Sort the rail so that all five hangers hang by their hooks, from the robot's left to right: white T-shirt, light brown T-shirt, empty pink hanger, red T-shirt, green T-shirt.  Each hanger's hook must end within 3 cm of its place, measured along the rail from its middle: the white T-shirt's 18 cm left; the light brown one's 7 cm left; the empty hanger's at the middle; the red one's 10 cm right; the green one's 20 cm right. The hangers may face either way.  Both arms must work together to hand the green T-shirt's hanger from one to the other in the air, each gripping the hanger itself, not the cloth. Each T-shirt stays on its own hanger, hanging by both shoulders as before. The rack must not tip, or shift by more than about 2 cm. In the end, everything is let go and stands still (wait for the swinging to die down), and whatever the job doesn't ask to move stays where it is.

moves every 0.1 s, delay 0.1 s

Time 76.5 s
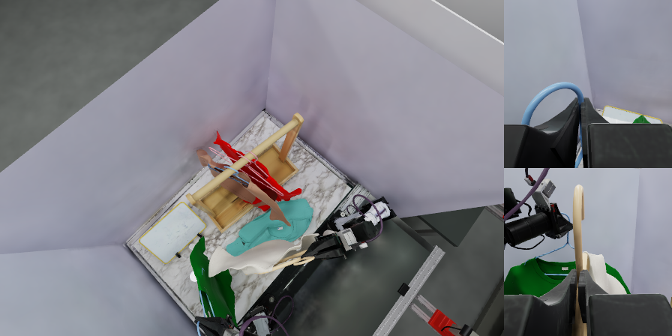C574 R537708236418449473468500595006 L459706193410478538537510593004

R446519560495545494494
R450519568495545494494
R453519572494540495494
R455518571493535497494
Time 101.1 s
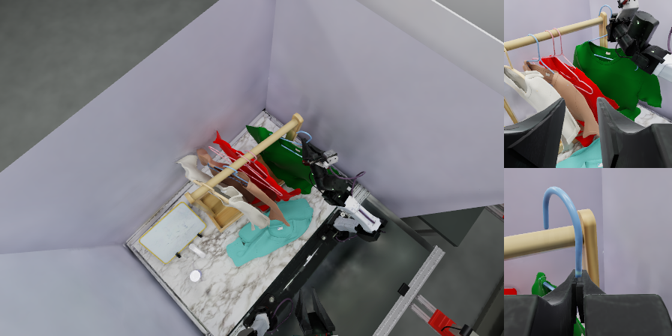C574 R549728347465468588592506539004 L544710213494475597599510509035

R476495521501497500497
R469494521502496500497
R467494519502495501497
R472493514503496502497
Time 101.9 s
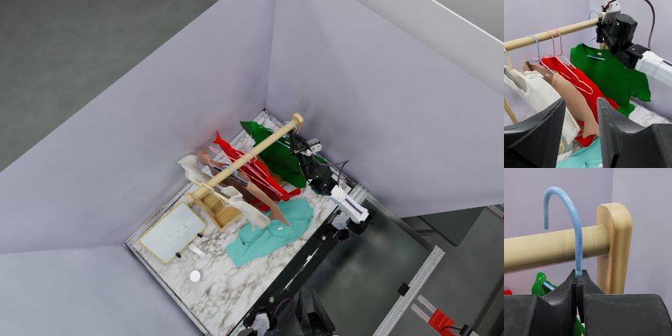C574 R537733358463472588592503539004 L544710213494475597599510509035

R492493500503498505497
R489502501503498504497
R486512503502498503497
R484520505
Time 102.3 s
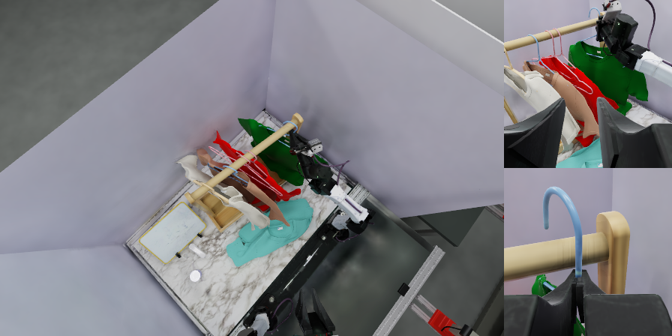C574 R537732358464468588592505540004 L544710213494475597599510509035

R486521504
R489513501501498502497
R492508499502498503497
R494503498502498503497
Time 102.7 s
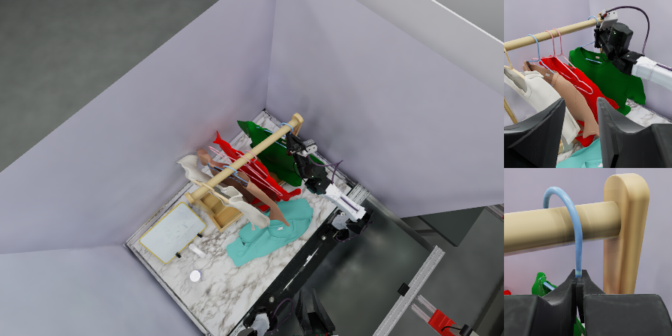C574 R535739360463470588592504540004 L544710213494475597599510509035

R495500497502498503497
R496498496501498502497
R495498496501498502497
R496498496
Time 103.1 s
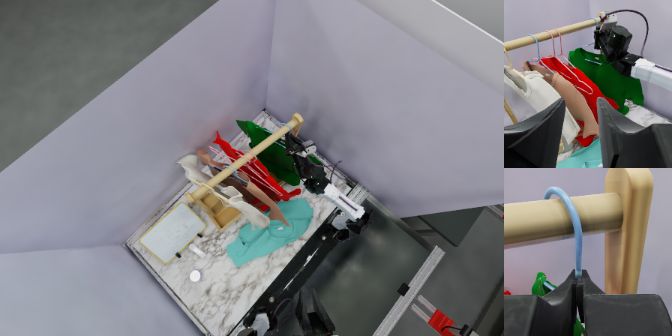C574 R534740360464468588592504540004 L544710213494475597599510509035

R496498496
R496498497
R496498496
R497498497
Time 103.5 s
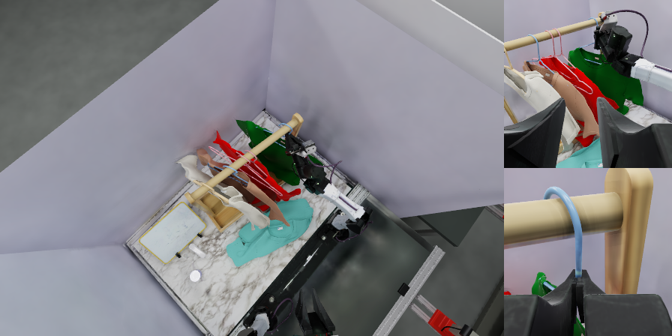C574 R534740360464468588592505540004 L544710213494475597599510509035

R497498497
R497498497
R498498498
R498499499
hold
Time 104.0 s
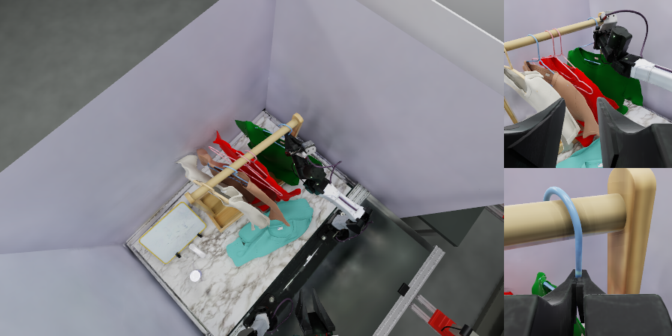C574 R534740360463467587591505540004 L544710213494475597599510509035

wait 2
R499500499500499500519
R500500499500499500519
R503499491500499500520
R506501484499500499505
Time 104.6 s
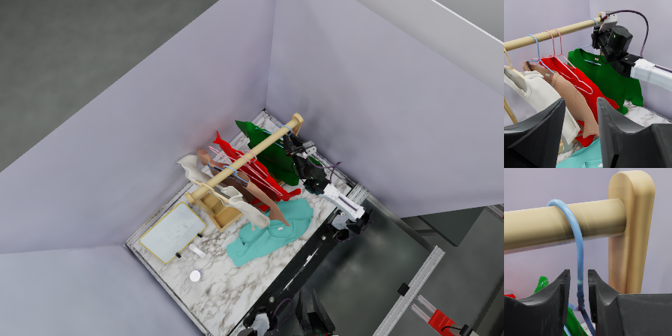C574 R534739359463466586591506541022 L544710213494475597599510509035

R510495461499500498513
R515487443499501498511
R504480429500502498510
R492480426500503496500
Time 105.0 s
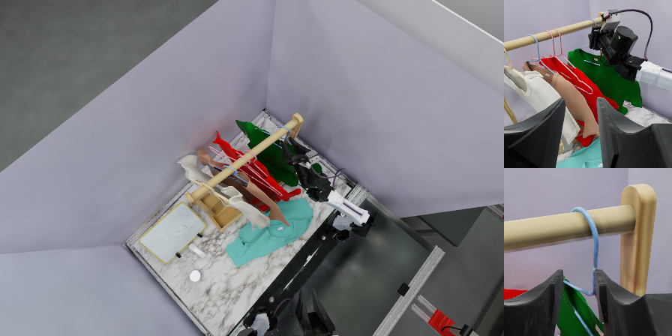C574 R534734345459462583588509547036 L544710213494475597599510509035

R471495432498503494500
R457506439496505492500
R446521450495505491500
R440533456494505490500
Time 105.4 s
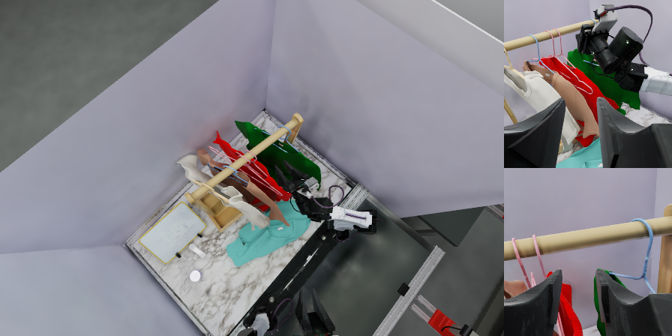C574 R523727317454460579583511555038 L544710213494475597599510509035

R447539499495506490500
R456538538497507492500
R472527560498507494500
R479518560498504496500
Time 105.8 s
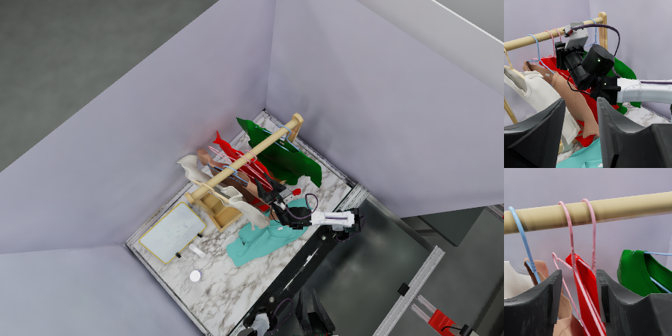C574 R506737314453465581585508552038 L544710213494475597599510509035

R480512538499499496500
R480511524499497495500
R481514515499497494500
R484515514498499493500
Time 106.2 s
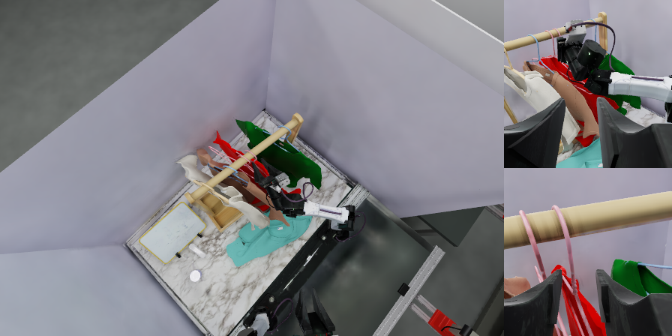C574 R504737326457464583586511550038 L544710213494475597599510509035

R487515511498500492500
R489514509499500492500
R491514508499500493500
R491514508499501493500
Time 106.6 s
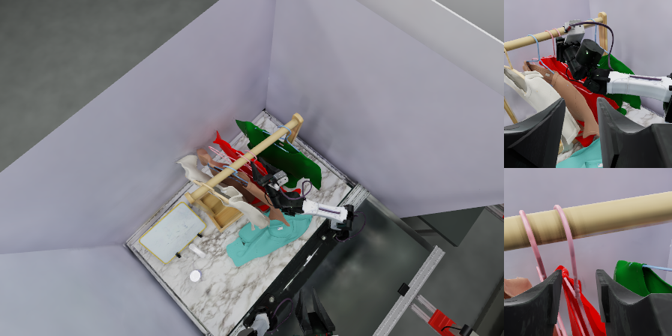C574 R502738327455464582585511551038 L544710213494475597599510509035

R492515508498501493500
R492514508498501493500
R493513508499501493500
R495510505499501495500
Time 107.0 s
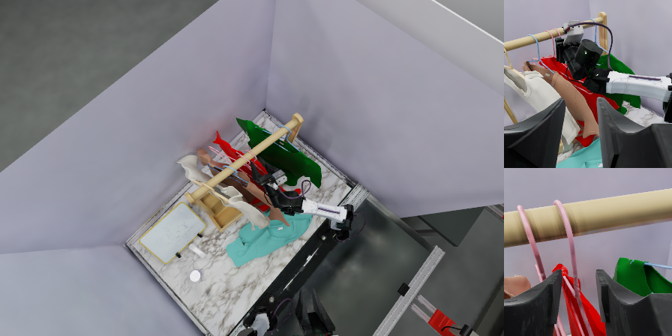C574 R501739329455466582586509551038 L544710213494475597599510509035

R497505502500500497500
hold
R501498499
R501497499
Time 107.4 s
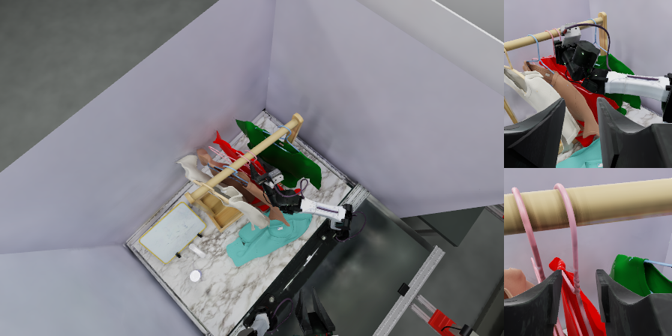C574 R500742330453469583586506551038 L544710213494475597599510509035

R502497500
R502497500
R502498500
R502498500
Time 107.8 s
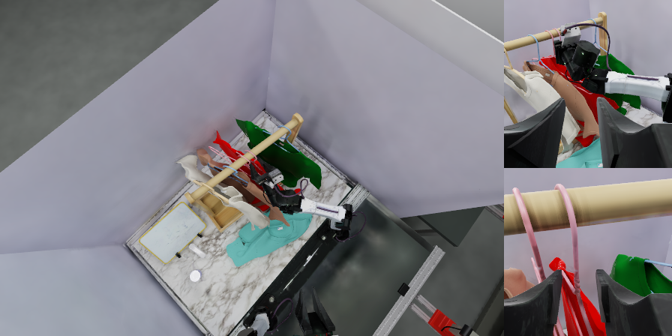C574 R500742330453469583586506551038 L544710213494475597599510509035

R502498500
R501498500
R501498500
R501498500
R501498500
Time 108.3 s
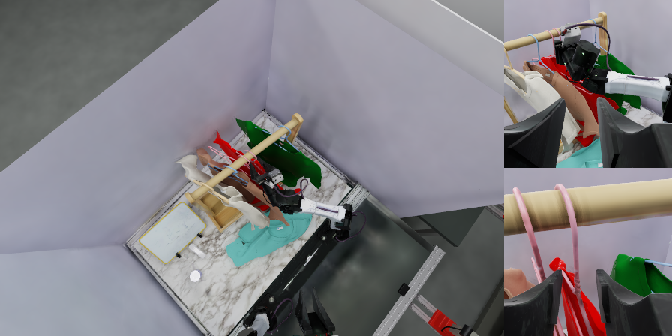C574 R500742330453468583586506551038 L544710213494475597599510509035

R501498500
hold
hold
hold
